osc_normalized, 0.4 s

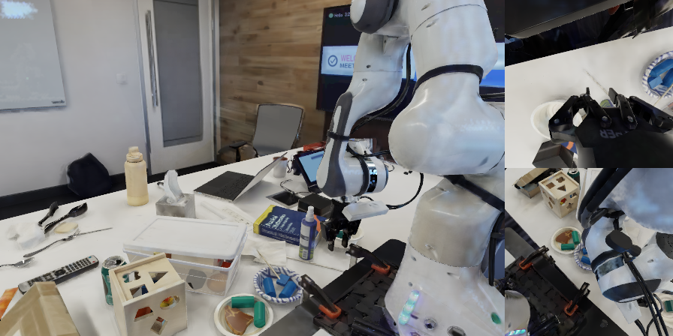R 315 -219 89, -1 0 -100, 33 94 0, 49. Camera -105 556 632, 69 -65 -33, -68 -74 3

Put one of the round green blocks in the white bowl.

[-0.021, 0.324, 0.004, -0.001, 0.004, 0.295, -0.26]
